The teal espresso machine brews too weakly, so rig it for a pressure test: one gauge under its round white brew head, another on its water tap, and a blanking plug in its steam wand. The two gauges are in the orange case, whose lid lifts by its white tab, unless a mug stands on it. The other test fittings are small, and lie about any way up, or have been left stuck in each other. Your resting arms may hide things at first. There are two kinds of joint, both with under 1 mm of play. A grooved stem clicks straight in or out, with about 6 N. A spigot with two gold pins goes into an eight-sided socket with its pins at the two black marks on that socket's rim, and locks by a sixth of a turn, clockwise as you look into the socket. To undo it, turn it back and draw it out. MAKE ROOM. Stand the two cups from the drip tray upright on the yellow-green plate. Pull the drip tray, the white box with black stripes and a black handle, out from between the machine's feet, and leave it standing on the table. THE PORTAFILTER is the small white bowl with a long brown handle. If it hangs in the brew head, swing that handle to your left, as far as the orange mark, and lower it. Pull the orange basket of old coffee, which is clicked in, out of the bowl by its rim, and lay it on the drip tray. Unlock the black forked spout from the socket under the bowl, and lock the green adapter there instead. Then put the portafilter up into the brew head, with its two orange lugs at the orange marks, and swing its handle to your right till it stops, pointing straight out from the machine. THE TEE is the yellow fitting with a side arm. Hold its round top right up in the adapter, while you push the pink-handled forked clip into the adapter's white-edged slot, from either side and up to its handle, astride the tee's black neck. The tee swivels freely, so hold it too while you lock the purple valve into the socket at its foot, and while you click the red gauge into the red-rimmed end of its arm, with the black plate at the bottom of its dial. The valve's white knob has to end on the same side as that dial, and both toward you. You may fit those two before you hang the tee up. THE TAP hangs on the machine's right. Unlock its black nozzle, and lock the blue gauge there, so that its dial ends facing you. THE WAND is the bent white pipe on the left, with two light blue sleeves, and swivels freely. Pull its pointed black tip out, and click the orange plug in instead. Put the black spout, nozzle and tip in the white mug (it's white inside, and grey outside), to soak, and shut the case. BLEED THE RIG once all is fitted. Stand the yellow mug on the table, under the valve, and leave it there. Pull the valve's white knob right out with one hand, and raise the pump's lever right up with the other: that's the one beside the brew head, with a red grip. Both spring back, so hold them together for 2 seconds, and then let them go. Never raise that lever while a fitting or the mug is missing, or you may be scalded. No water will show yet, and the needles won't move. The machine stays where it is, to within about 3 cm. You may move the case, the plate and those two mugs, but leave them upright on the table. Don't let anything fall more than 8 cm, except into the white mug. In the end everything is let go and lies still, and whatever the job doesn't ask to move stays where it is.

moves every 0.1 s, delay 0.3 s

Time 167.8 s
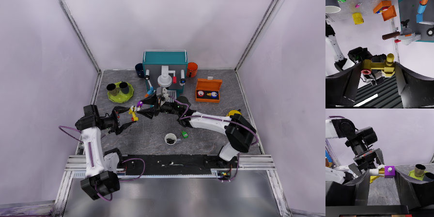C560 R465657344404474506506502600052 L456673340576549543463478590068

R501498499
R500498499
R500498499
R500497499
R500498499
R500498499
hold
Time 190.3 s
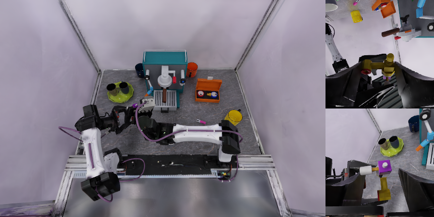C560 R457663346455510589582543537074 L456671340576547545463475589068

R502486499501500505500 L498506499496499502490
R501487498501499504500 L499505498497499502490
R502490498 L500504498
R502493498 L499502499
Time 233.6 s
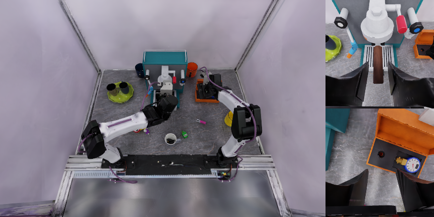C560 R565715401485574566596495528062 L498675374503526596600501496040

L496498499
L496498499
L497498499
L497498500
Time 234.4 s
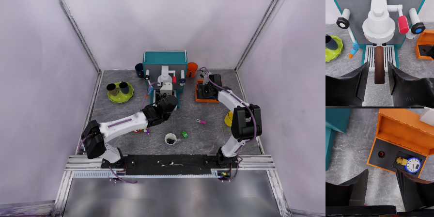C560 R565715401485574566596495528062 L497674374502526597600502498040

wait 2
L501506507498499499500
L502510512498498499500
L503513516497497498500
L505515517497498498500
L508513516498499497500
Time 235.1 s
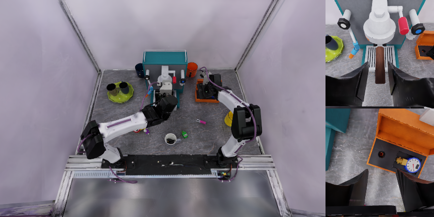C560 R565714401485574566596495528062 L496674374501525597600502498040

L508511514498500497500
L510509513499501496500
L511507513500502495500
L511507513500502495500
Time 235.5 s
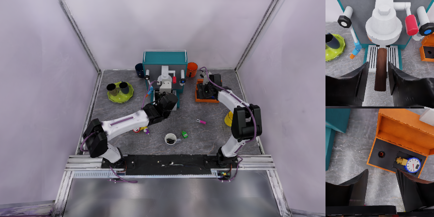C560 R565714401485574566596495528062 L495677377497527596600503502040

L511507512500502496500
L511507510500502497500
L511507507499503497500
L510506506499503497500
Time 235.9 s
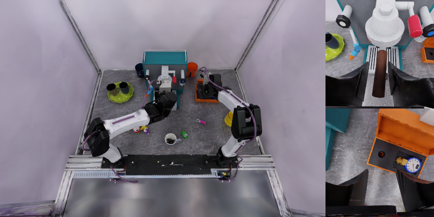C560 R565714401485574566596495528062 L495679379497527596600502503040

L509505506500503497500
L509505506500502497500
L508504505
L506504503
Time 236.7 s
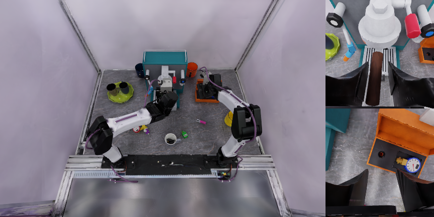C560 R565714401485574566596495528062 L497681381499528596600500501040

L499498500
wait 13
L499499500500500500460
L499499500500500500460
L499499500500500500473
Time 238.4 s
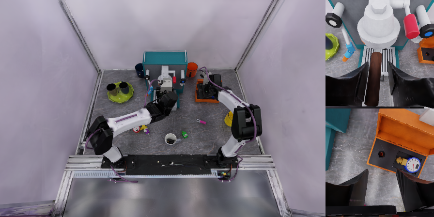C560 R565714401485574566596495528062 L498681382500528596600499500040

L499499500500500500479
L499499499500500500479
L499499500500500500479
hold
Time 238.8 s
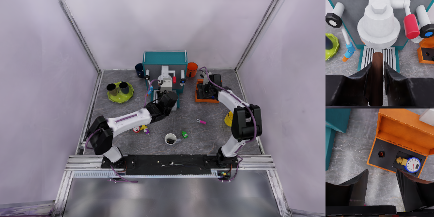C560 R565714401485574566596495528062 L498681382500528596600499500022

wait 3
L493500500500514500490
L485501501500527500490
L480501503500540500490
L478501506501545502490
L479501509503546504490
L480502510503547503490
L482502512504547502490
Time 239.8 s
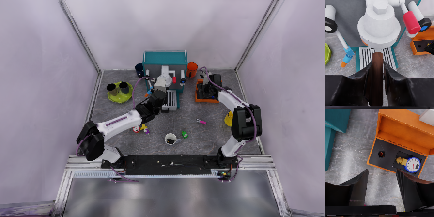C560 R565714401485574566596495528062 L494681382526529592597495475022

L483502514504548502490
L487501514504543502490
L489501513503538502490
L494503507503525501490
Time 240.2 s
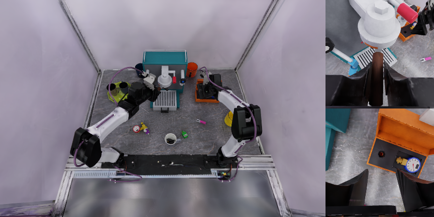C560 R565714401485574566596495528062 L487681385564529571575494434022

L497504503503514500490
L500509499503506500490
L500514499
L501522499501501500490
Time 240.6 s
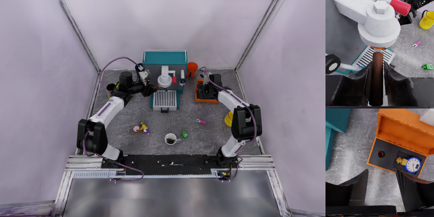C560 R565714401485574566596495528062 L484681389584529546550494413022

L501531498
L501528498
L501519500
L501515500
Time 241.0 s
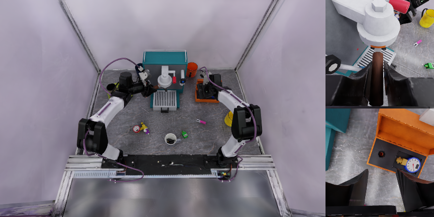C560 R565714401485574566596495528062 L484683389584528546548497413022

L501515499
L501515499
L501515499
L501515499
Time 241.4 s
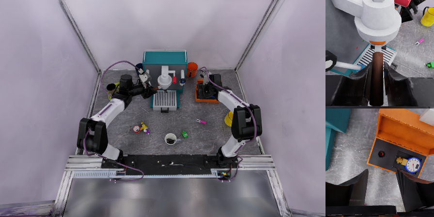C560 R565714401485574566596495528062 L484685389585527546549498413022

L501513499497500501490
L502504500
L502494501
L503491500503501499490
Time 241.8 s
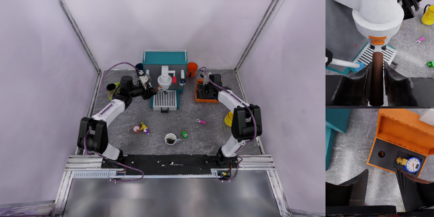C560 R565714401485574566596495528062 L483689389584529546549496413022

L503491500503501499490
L503491500503501499490
L502491500503501499490
L502491501503501499490
L502491501503501499490
L502491501503501499490
L501492501
L501492501
L501493501
L501494500
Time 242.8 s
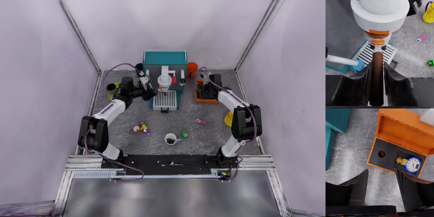C560 R565714401485574566596495528062 L483691389584530546550495413022

L501495500
L501497499
hold
hold
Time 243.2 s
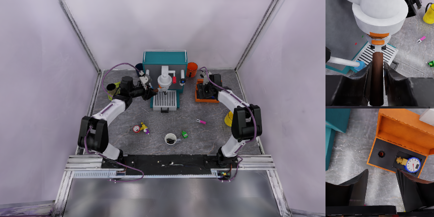C560 R565714401485574566596495528062 L483689389584529547550496413022

hold
hold
hold
hold
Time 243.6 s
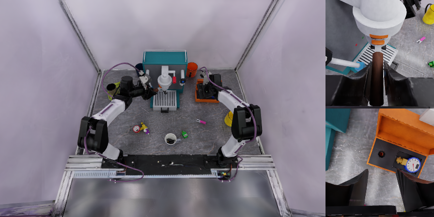C560 R565714401485574566596495528062 L483689389584528546549497413022

R515501502500501500460
R530501503500501501460
R542501504500502502460
R550504504500502503476
R548506504500501503480
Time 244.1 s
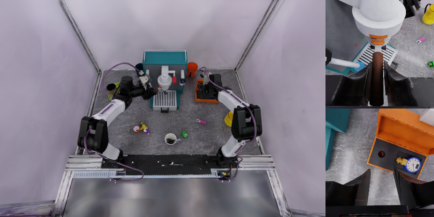C560 R565714401485574566596495528038 L483688389584528546549497413022

R542509504501499504494
R540513506500498504500
R541516507500497504500
R541519509500497504500
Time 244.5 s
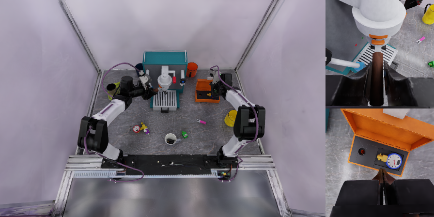C560 R583714402487573567597496523000 L483688389584528546549497413022

R538521515502497503500
R532519520504497503500
R524514523505497502500
R514513524506497501500
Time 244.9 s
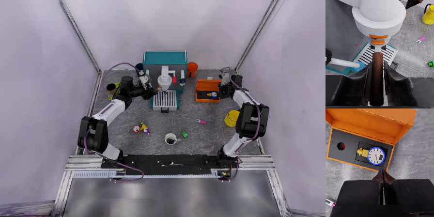C560 R594720401486575565598500522000 L483688389584528546549497413022

R507510524506498501500
R504509524506498501500
R504507521505499501500
R504506520505499501500
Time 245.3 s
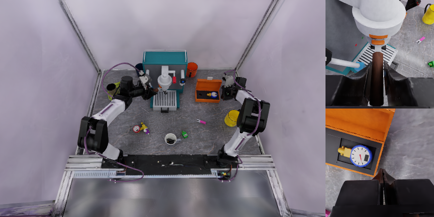C560 R600727403484575564597501523000 L483688389584528546549497413022

R504504519505499501500
R503504519505499500500
R502505519505499501500
R502506518505499501500
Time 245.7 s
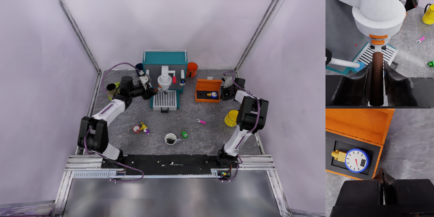C560 R601730404484575564597502523000 L483688389584528546549497413022

R501506518504499501500
R501504517504499501500
R500502515504499501500
R500499515504499501500
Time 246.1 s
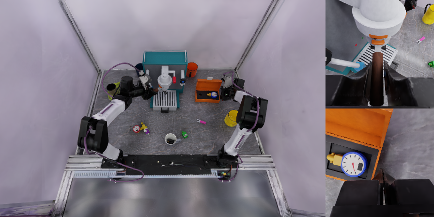C560 R601732406484574565597501523000 L483688389584528546549497413022

R500498514504499501500
R500498513504499501500
R500498513504499501500
R500499512503499501500
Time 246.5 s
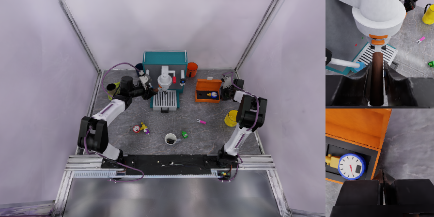C560 R601734407484574565597501523000 L483688389584528546549497413022

R499499508
R499499505
hold
hold
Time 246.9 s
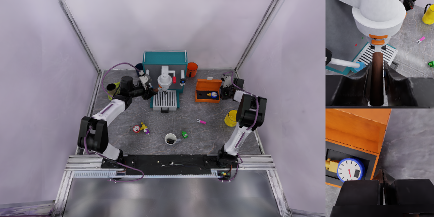C560 R602734409484572567597500523000 L483688389584528546549497413022

hold
hold
hold
R495500499
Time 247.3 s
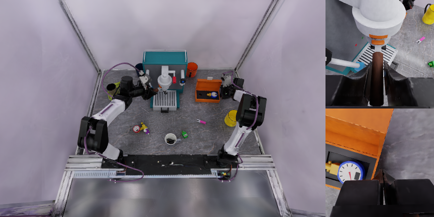C560 R601733410483572568597501524000 L483688389584528546549497413022

R489500499
R485500499
R484500498
R486500497
R483500496
R481500494
R481501493
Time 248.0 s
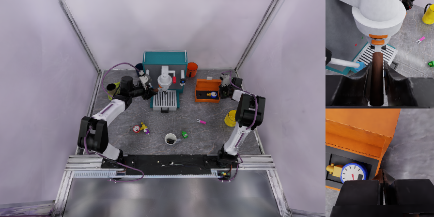C560 R599733412484571568597500523000 L483689389584528546549497413022

R483501492
R483501491
R483501490
R481501489
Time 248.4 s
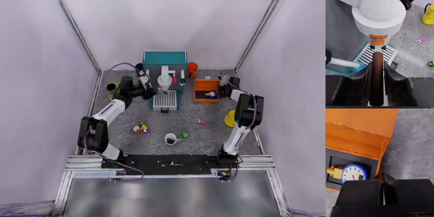C560 R597733413485571569597499522000 L483689389584528546549497413022

R480501489
R482501488498499502500
R485500488498499502500
R488500487498499502500
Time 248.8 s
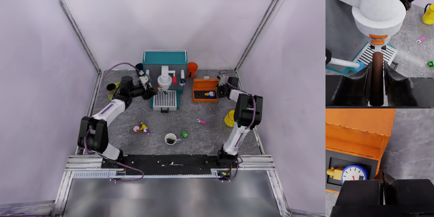C560 R595733413486571569598499522000 L483689389584528546549497413022

R489500487498498502500
R489500487498498502500
R489500487498498502500
R489499489498498502500
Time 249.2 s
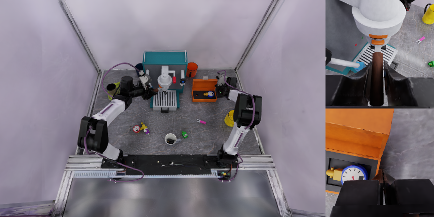C560 R594733413486571569598499521000 L483689389584528546549497413022

R491499493498498502500
R495500496
R498501497
R500501498
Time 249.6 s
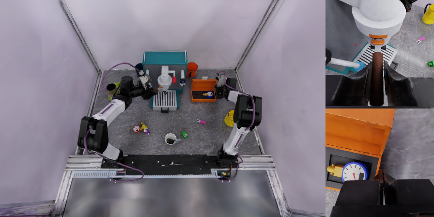C560 R592733411485571569597499522000 L483689389584528546549497413022

R500501498
R500501498
hold
hold
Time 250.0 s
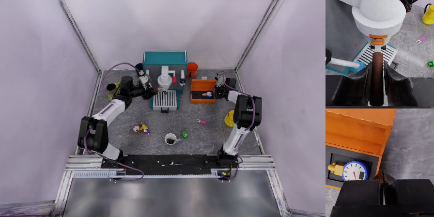C560 R591733411484571568597500523000 L483689389584528546549497413022

hold
hold
hold
R506491494
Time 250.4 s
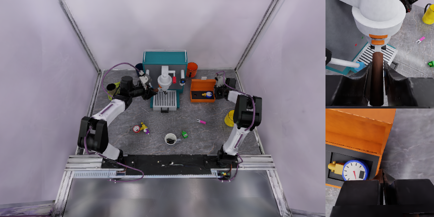C560 R591733410483572568597501523000 L483689389584528546549497413022

R511483487
R511471478
R511461472
R507459470502500495500 L499502495500501501490
R506463469501499493500 L498504490
R493482467499493486500 L494510468501504505490
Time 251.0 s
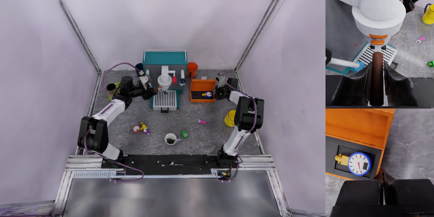C560 R590728405479572566597505525000 L483689389584528546549497413022

R480499465496486481500 L489516446502507509490
R465514463494481476500 L482519437502506511490
R455518464494477472500 L480517438503504512490
R455516467496478470500 L477517450502500511490
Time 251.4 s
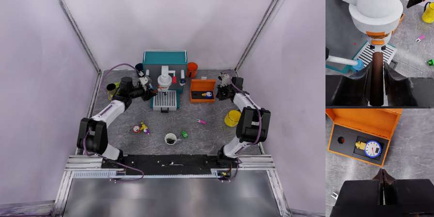C560 R586716396477571567595502531000 L482689386584529546548498412022

R458511471498479469500 L474520458500497510490
R459505477499481469500 L469520469499493508490
R459502480500482470500 L465520476498490507490
R458498484501484470500 L460518486498487505490
